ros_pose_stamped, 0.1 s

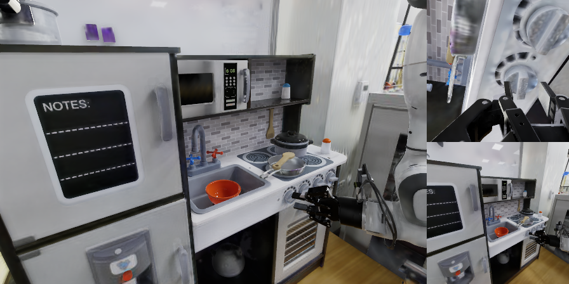R 473 -155 -58, 94 32 -14, -6 -26 -96, 37. Camera 155 340 325, 80 -51 -32, -55 -83 -4
pose: {position: {x: 0.4729, y: -0.1551, z: -0.0583}, orientation: {x: -0.660, y: 0.367, z: -0.439, w: 0.486}}
gripper: {position: 0.0365}

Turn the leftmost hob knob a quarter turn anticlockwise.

pose: {position: {x: 0.4750, y: -0.1562, z: -0.0570}, orientation: {x: -0.663, y: 0.366, z: -0.444, w: 0.478}}
gripper: {position: 0.0282}
